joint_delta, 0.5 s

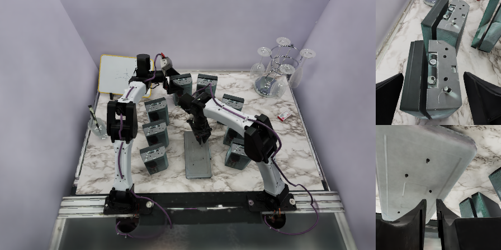R joints 45 125 109 -73 1 24, 266 -15 79, 0 -1 -100, 36 -93 1, 17. L joints -7 137 112 1 71 21, 553 82 162, 18 -97 -15, -98 -18 2, 89. Camera -146 61 940, 50 -1 -87, -2 -100 1

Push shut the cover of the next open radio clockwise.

R504508486516500504501 L502526453591502492495
